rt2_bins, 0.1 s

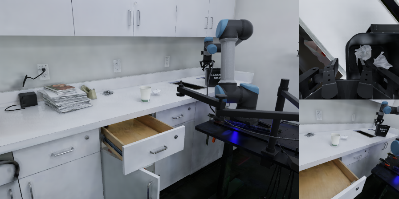R 564 -339 163, 16 -26 -95, -68 -73 9, 40. Camera -559 1314 457, 73 -62 -30, -64 -76 1

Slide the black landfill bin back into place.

0 128 128 127 128 128 128 254
